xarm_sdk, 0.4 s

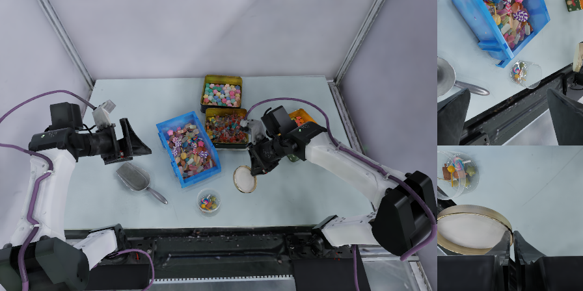R 211 -109 138, 16 51 -84, 66 -69 -29, 3. L 237 237 223, 49 -60 -64, -15 -77 61, 84. Camera -142 16 859, 53 -2 -85, -3 -100 1
right.set_servo_cartesian([210.6, -108.6, 138.0, -160.8, -26.6, 34.5])
right.set_gripper_position(33)
left.set_servo_cartesian([236.7, 236.7, 222.8, 136.0, -27.8, 13.6])
left.set_gripper_position(847)

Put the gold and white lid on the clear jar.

right.set_servo_cartesian([220.7, -68.5, 176.3, -146.2, -47.0, 36.2])
right.set_gripper_position(0)
left.set_servo_cartesian([250.4, 163.1, 225.9, 115.4, -16.2, 17.4])
left.set_gripper_position(848)
